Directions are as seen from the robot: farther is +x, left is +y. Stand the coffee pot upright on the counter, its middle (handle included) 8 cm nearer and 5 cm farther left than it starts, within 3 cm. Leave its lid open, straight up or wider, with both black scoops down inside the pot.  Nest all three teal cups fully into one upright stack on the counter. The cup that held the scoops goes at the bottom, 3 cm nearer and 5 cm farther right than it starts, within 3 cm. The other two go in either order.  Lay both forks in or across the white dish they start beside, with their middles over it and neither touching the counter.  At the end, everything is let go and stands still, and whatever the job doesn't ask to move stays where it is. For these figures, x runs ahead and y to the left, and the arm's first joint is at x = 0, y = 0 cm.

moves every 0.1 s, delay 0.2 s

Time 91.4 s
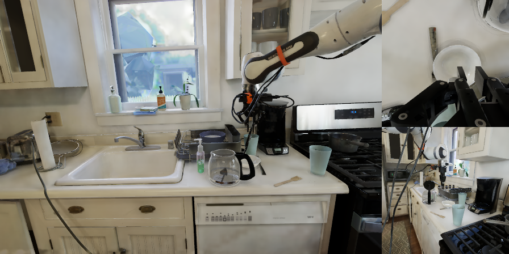C514 R573563470502600501402502520020e637474370

R537501490499495503500
R538502490499495503500
R544504490499494503500
R535502490499495503500
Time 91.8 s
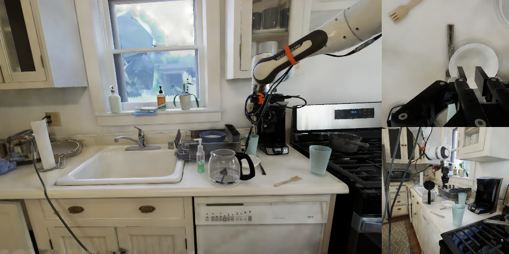C514 R584564470502600501401502516020e641471367

R536502490499495503510
R537503489499494503510
R543504490500494503508
R533502490500495503500
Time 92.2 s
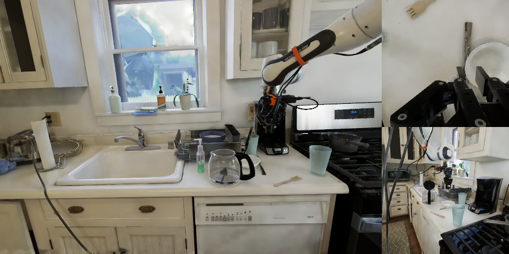C514 R596566470502600500401502513026e644468365

R535502490500495503500
R536502490500494502500
R542503491500494502500
R532502491499495503500
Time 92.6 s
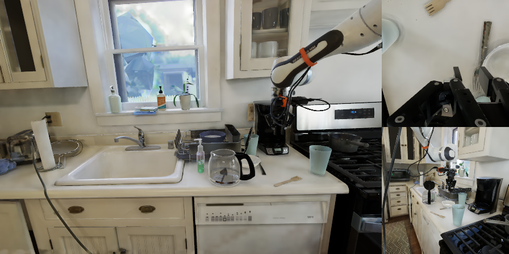C514 R607569470502600500400502509030e647467362

R533502492499495503500
R535503492500495503500
R540504493500494503500
R531502492500495503500
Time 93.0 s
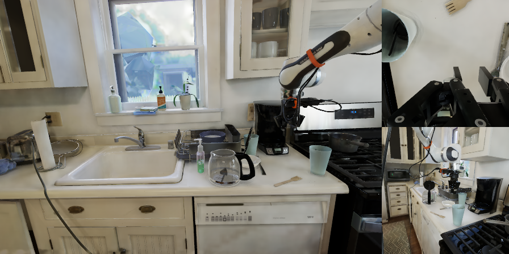C514 R619571470503600500400503505030e649466361

R533502492500495503500
R534502492500495503500
R537503493500495503500
R530501493500495503500
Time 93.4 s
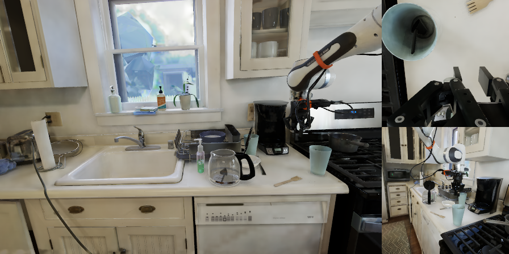C514 R630573470503600499400503502030e651465360

R526501493501496503500
R521500493501496503500
R518500493501496503500
R516499493501496503500
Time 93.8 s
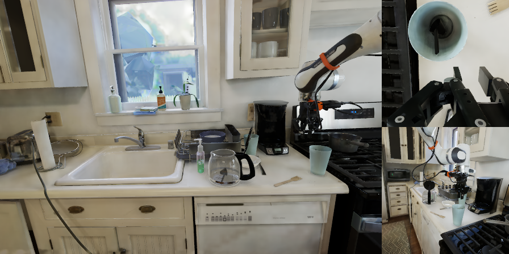C514 R641575470503600499400503499030e653465359

R514498494500496503500
R511498494500497503500
R509498494500497503500
R508498494501497503500
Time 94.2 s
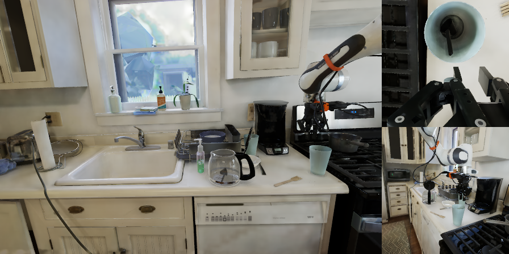C514 R646576470503600499400503497030e655465359

R507498494501497504500
R507498495501498504500
R505497494500498503500
R503497495500498503500
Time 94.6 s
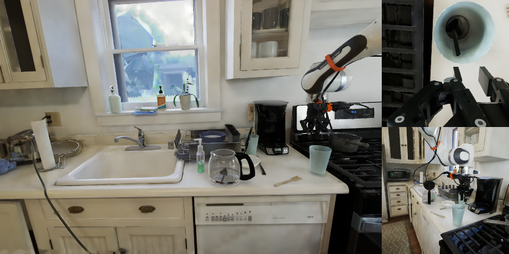C514 R649576470503600499400503495030e655465359

R500496494501498503500
R499496494501498503500
R498496494501498503500
R498496494500498503500
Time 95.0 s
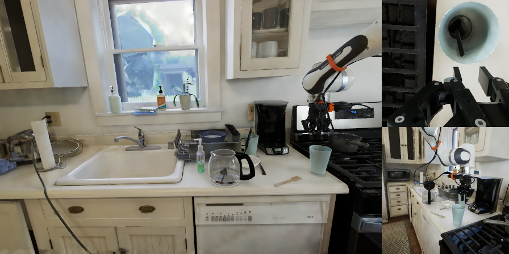C514 R650576470503600499400503495030e655465359

R499496495
R500497497
R499499498
R498500499
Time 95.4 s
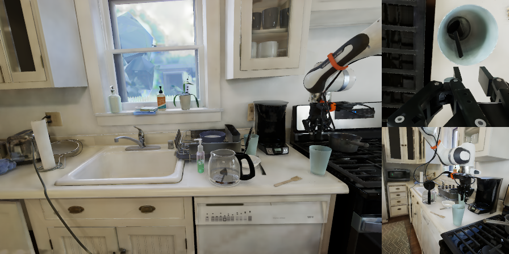C514 R650575469501600500400501494030e656464358

R498501500
hold
hold
hold
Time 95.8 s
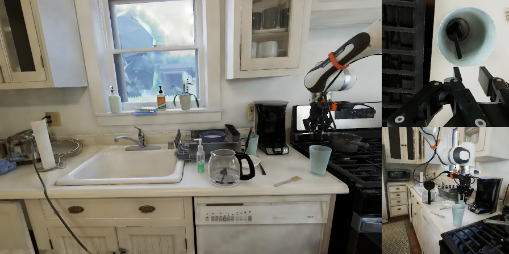C514 R650575468500600500400500493030e656464357

hold
R501505497505508500492
R502510492510514499492
R503514487513520499494
R504515481514523498500
R505516482511518498500
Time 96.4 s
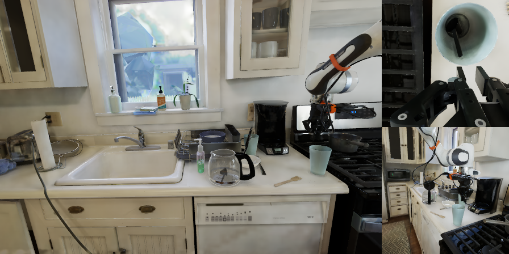C514 R650577469500600505400500500022e656463356

R505517485508512497500
R504519490504507498500
R503522495503504498500
R503523498502502498500
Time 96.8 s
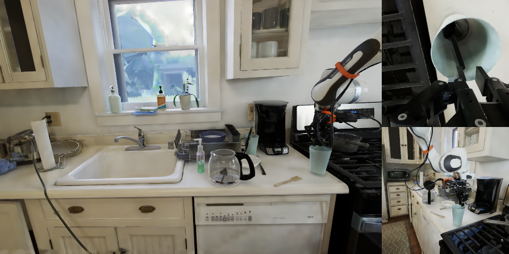C514 R650583464501599515401499517022e655461351

R503526501
R502527503
R501527505
R500520505
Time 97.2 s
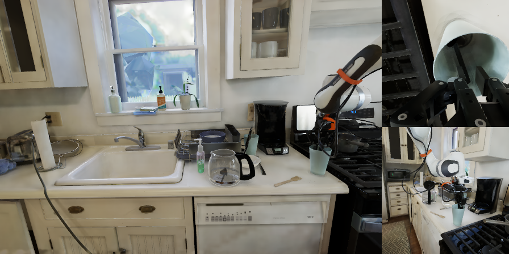C514 R651589462502599517402498518022e655462352

R500513505
R500507505500501498478
R500504505500501498478
R500503505500501498481
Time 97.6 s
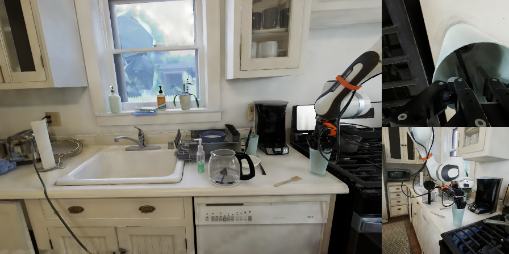C514 R651594462502599517402498519021e656463355

R499503505500500498491
R499503505
R500503504
R500503503
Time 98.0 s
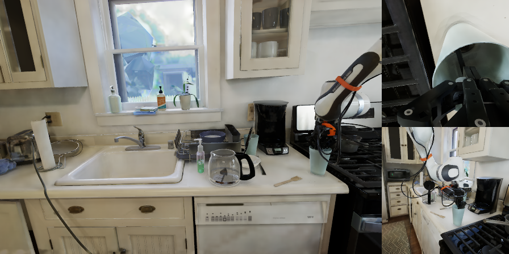C514 R651594463503598517402500519004e655463356

R501503501
R501503500
R500503499
R500503498
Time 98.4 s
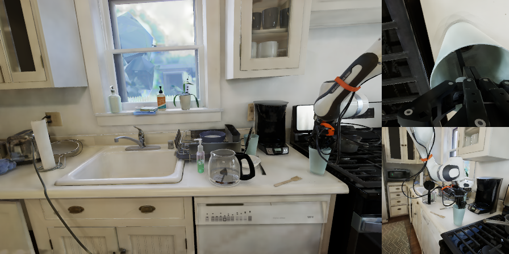C514 R651594464504598518402500519004e655464357

R500493500
R499483501
R499473502
R499463503
R498452501
R497444499
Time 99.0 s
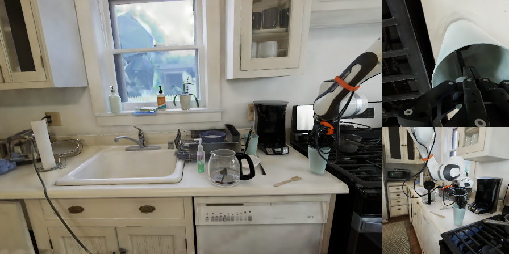C514 R651593465504598518402501519004e655463356

R496434496
R495428494
R495424492
R494424491
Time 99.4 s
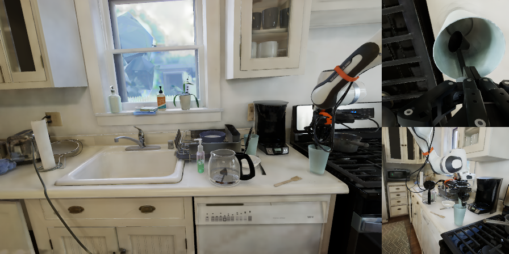C514 R652581468505598518402502520004e655462352

R494443490499498502496
R494463489499498503496
R494480489498498503497
R494489489498498502500
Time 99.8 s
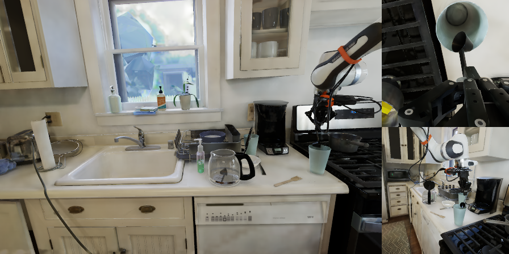C514 R652563469506598518402502521001e654459345

R495490490498498502500
R500500500500500500500
R500500500
hold
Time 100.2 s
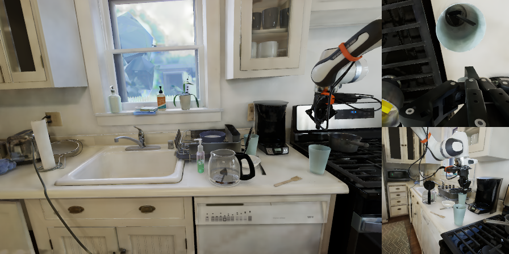C514 R652562468505598517402502521000e654459344

hold
hold
hold
hold
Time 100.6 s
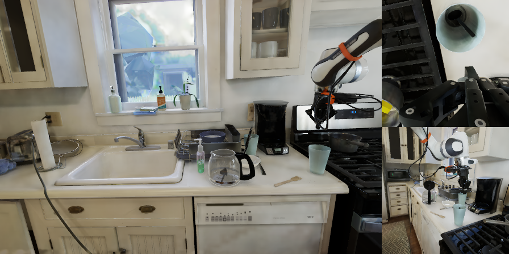C514 R652562468505598517402502520000e654459344

hold
R499504500501492500500
R497509499501484500500
R496512499502477501514
R494515499502474502500
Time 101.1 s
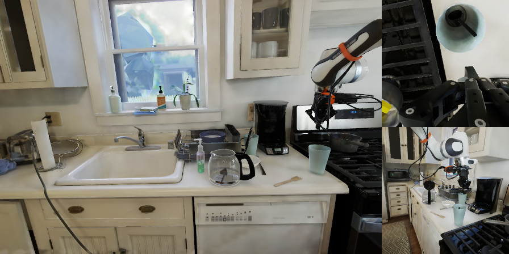C514 R651563468505598517402502517000e654459344

R494515499503473503500
R496515499503473502495
R497515499503473502495
R497514500503472502500
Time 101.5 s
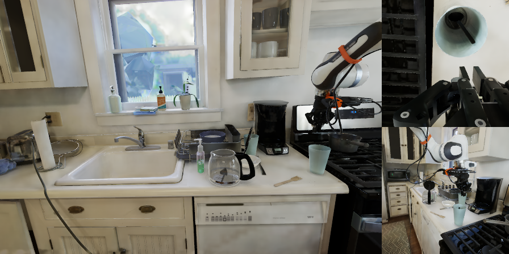C514 R649567467500598519400501493013e654459344

R496514500503472502505
R496514501503472502500
R496514501503472502508
R496514501503473502506
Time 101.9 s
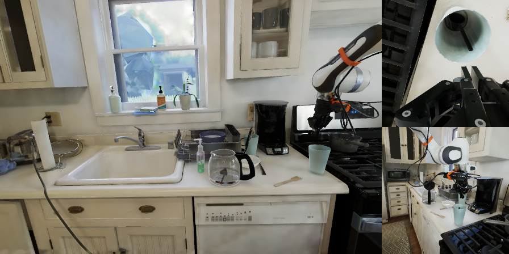C514 R648571467493598519406500466011e654460345

R498510502503481502505
R499510502503482502500
R499509502504483502500
R499508502504483502500
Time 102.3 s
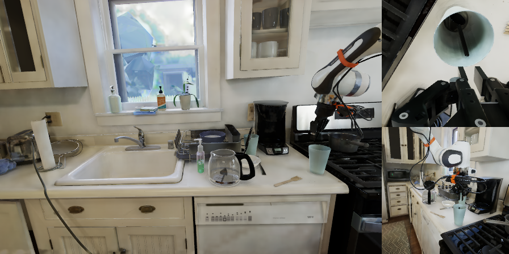C514 R646575466488598517417499444018e654460347

R499509502503483502500
R499509502503482502500
R498509502503482502500
R499506502502487501500
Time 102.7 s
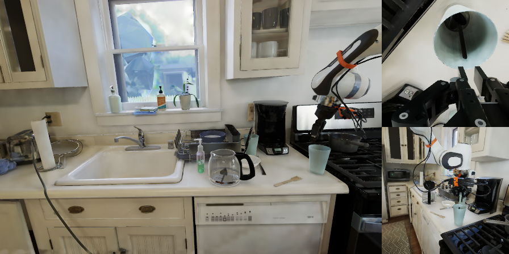C514 R645577465484597516428499431018e655461349

R500503503502492501500
R500500504502496501500
R500499504502497502500
R500499504502498502500
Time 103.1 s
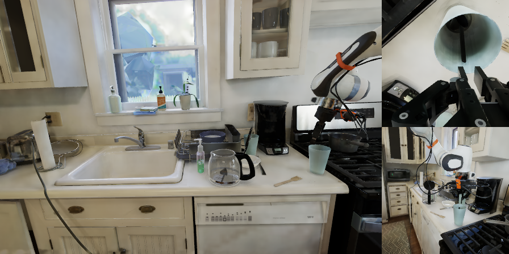C514 R645579465482597515436500423018e655461350

R500499504
R501499504
R501499504
R500499503
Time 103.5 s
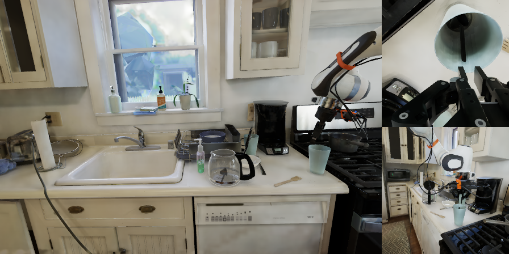C514 R645579465480597516438500422018e655461350

R500500503
R499500502
hold
hold
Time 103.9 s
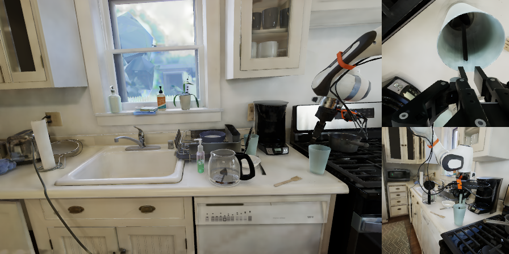C514 R645579466480597517438500421018e655461350

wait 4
R502508496499500500500
R504517492499499500500
R504523492
R504525492
R502525494
R501523495
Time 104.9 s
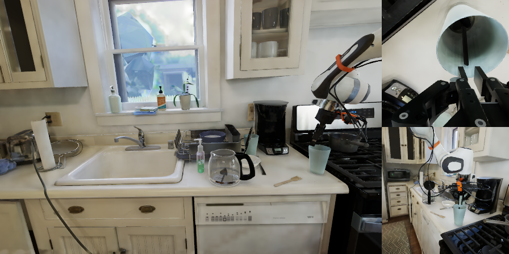C514 R645583465479597516439500421018e655462352

R500522496
R500522496
R500521496
R500520496
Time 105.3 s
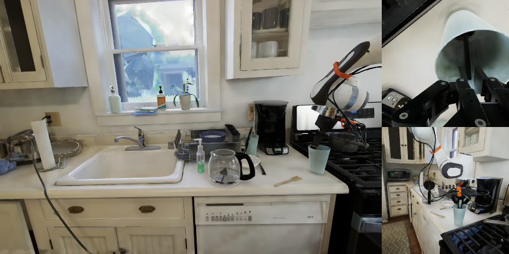C514 R646590465479597516439499421018e656463356

R500514496
R500508496
R499507496500499499493
R499508495499499499493
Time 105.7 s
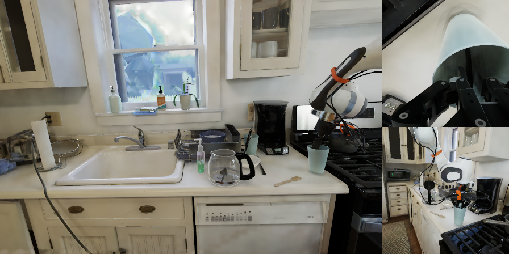C514 R646594465479597516438500421018e656465359

R499508495499499499495
R500505496
R500504496500500499489
R500504496500500499489
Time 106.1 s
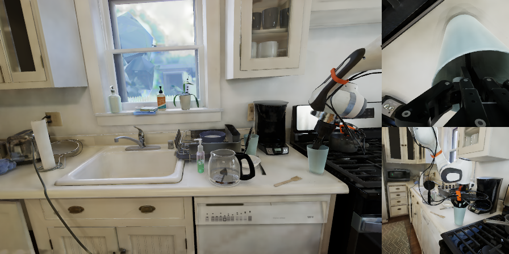C514 R645595465479597516439500421011e656465359

R500505496499499499489
R500504496499499500493
R500504496499499500493
R500504496499500500493
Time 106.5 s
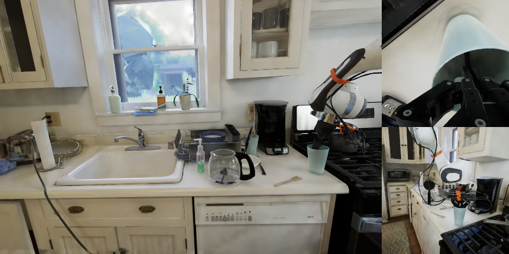C514 R645595465480597516439500421007e656465359

R500500500500500500493
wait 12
R500491500
R499483501
R499474501
R498465502
R498457502
R498452501
R498444500
R499439499
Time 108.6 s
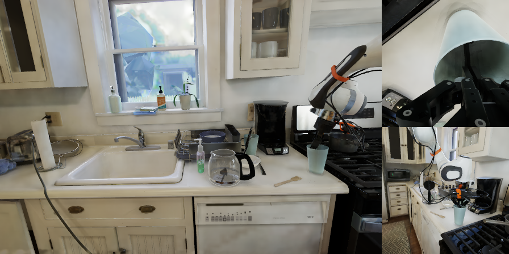C514 R645591466479596517439501420007e655464357

R499435499
R499433498
R500434498
R500434497
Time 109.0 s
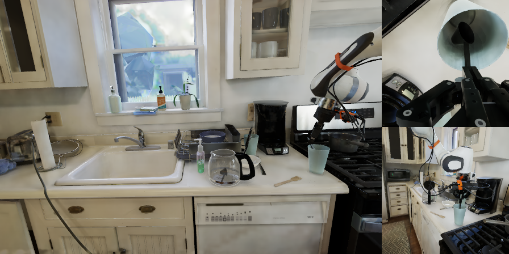C514 R644578467479596517440501420007e655461351

R501450496
R502465496
R503479495498502499493
R504486495498501498493
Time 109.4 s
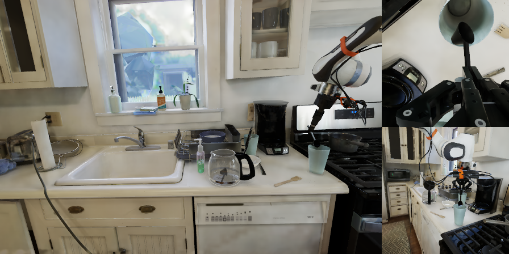C514 R643564468478596518440501420007e655459345

R504487496498501498493
R503487496498501498493
R502487497
R501489497
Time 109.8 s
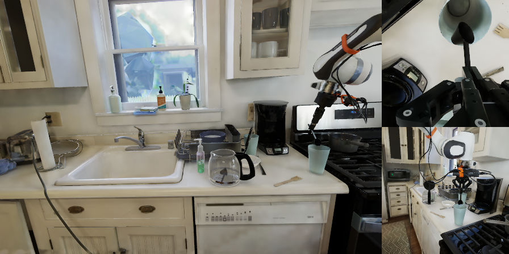C514 R643563467479596517440501420007e654459344

R501493498
R501498499
hold
R500503500
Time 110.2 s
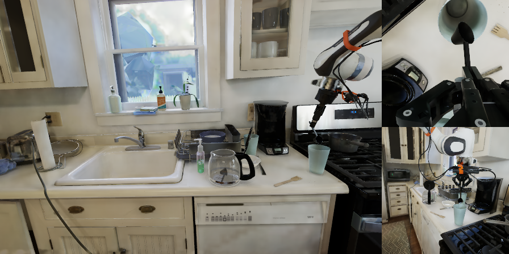C514 R644559467480597516439501421007e654459342

R500503500
R500503500
R500503500
R500503500
R500502501
R500502501
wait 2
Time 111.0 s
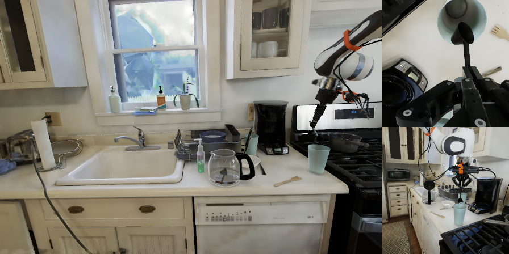C514 R644559466480597516439500421007e654459342

hold
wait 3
R485499503500504500493
R470498504500509500493
R457497506501512500493
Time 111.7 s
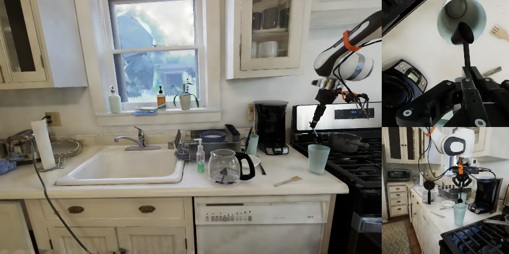C514 R643560466480597516439500421007e654459342

R463497506501510500493
R462497507501511500493
R463498507501513500493
R458497509501515500493
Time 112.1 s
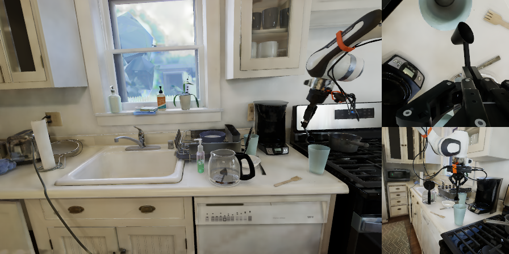C514 R633559467481597517432499427007e653459342

R466498508501511500493
R464497509501511500493
R463497510501513500493
R457497512501515500493
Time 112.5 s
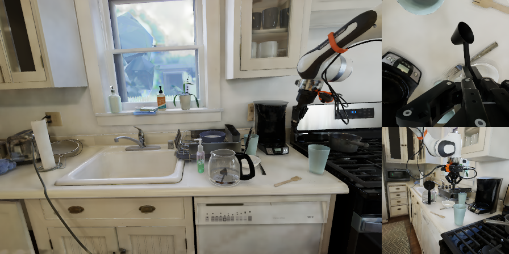C514 R621558467484597519424500435007e651459343

R464497510501511501493
R462497510501511501493
R461497511501513501493
R456497512501514501493
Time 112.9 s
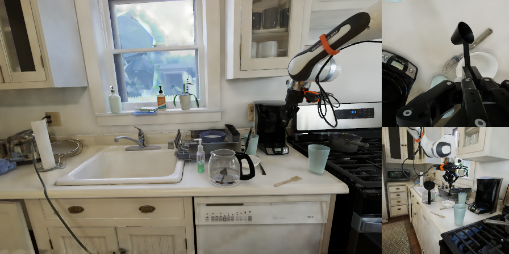C514 R610558468486597520417500444007e649460345

R463498511501511501493
R461498511501511501493
R460498512501513501493
R455497512501514501493
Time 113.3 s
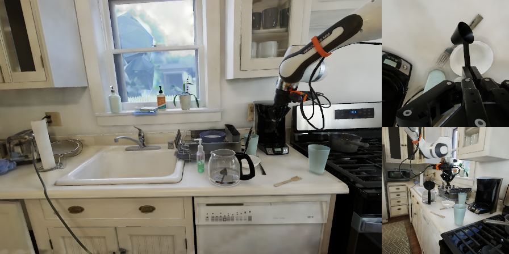C514 R599557469489597522411500454007e647461348

R463498509500511501493
R461498509500511501493
R461497509499513500493
R456497508499515500493
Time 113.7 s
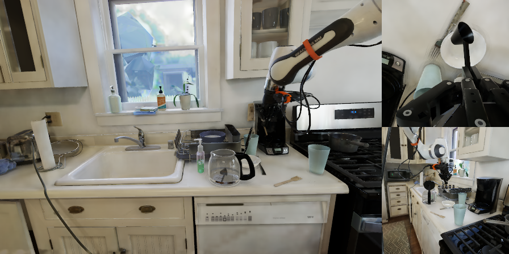C514 R587556471491596525406501465007e644462352

R464497506498511500493
R462498506498511500493
R462498507498513500493
R457497508498515500493
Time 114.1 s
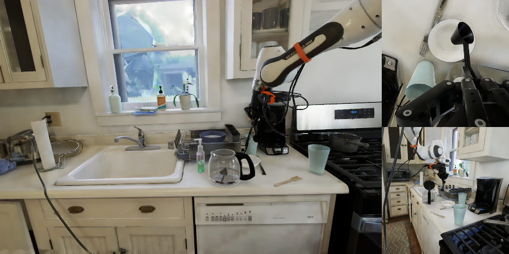C514 R575556472494596527403500476007e641465356

R464498507498512500493
R462498507498512499493
R461498507498514499493
R456498507498516499493
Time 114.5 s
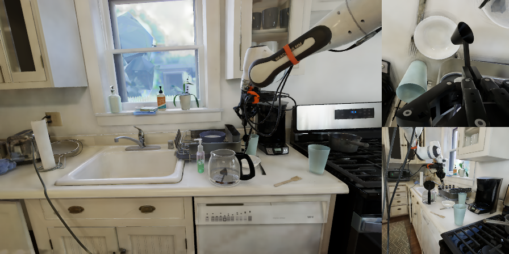C514 R563555473496596527401500487007e636468361

R466499506498512499493
R465501500498513499493
R465501495499515499493
R464501490499516499493
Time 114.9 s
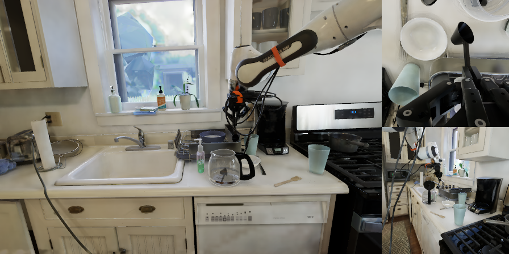C514 R552555473500596527400500500007e630473365

R468505479499517499493
R475510470499517499493
R482513465499517499493
R491523472499512499493
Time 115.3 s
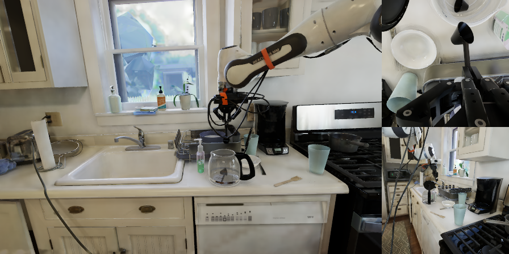C514 R541556468503596526401499514007e624476367

R498534480499507499493
R505542486499504499493
R505547491
R504545489
